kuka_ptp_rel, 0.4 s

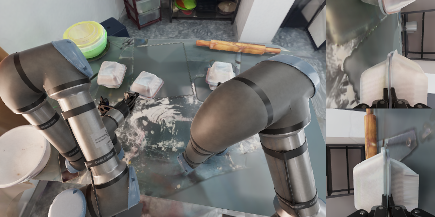R joints -48 -134 -131 59 46 108, 620 -156 95, 94 -9 -32, -32 3 -95, 5. L joints -56 -140 -150 82 48 -70, 518 247 78, 92 -20 -34, 33 -8 94, 6. Camera 65 -25 781, 49 15 -86, 19 -98 -6

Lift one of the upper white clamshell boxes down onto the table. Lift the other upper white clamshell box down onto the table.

R: PTP_REL {A1 -0.23, A2 -0.55, A3 0.00, A4 0.27, A5 0.75, A6 0.09}
R: GRIP(0.0)
L: PTP_REL {A1 0.38, A2 -0.72, A3 -0.10, A4 0.68, A5 -0.36, A6 0.24}
L: GRIP(24.6)
